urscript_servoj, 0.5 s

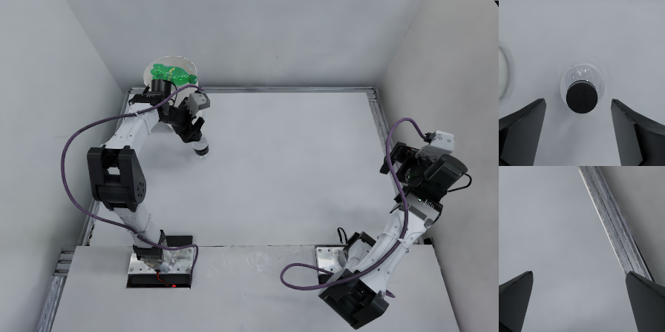R joints -43 40 44 -29 -24 -7, 232 -429 264, 88 -26 -39, -30 -95 -5, 88. L joints -3 103 87 -47 33 48, 412 211 169, 33 -56 -76, -86 -51 0, 65. Camera -160 18 956, 48 0 -88, 0 -100 0
servoj([-0.7516, 0.7032, 0.7639, -0.5008, -0.4260, -0.1237]) # right
rq_move(0) # right
servoj([-0.0567, 1.8062, 1.5182, -0.8209, 0.5681, 0.8435]) # left
rq_move(67) # left

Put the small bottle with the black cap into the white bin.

servoj([-0.0854, 1.8293, 1.4716, -0.7468, 0.5504, 0.8205]) # left
